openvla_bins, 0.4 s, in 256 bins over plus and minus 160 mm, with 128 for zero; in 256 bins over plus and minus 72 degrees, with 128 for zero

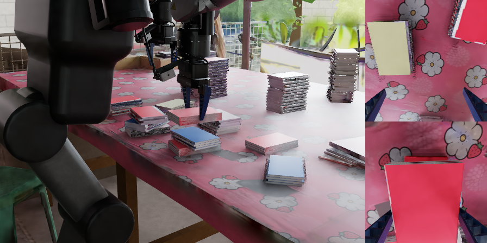R 34 -26 1168, 0 96 28, -42 -25 87, 80. L -76 -214 1559, -1 96 28, -77 -18 62, 100. Camera 411, 0 -96 -28

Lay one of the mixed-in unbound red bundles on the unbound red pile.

165 128 130 129 125 127 156 128 131 122 128 125 126 255
